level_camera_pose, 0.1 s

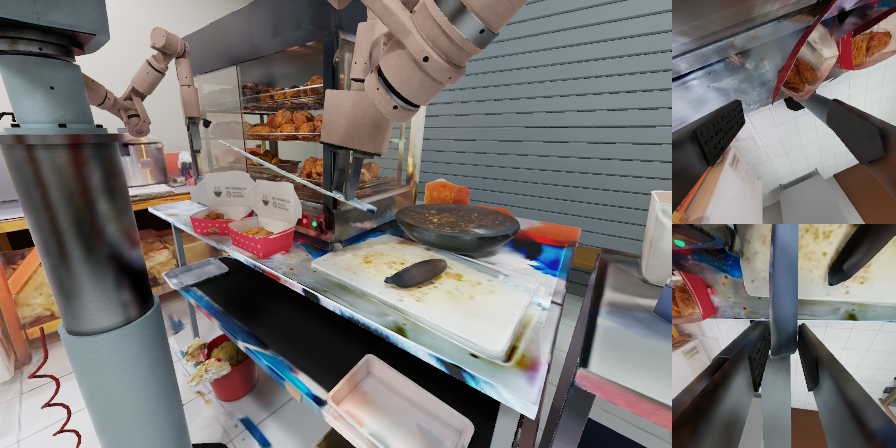R 17 117 566, -15 99 1, 73 12 -68, 26. L -490 59 1036, 9 98 -18, 47 -20 -86, 82. Camera 335, 0 31 95, 100 0 0
R504529391485599501573512432026 L378515509509598482547480414082

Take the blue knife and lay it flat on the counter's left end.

R489526398479598502585520452000 L390512498513597479565475428073
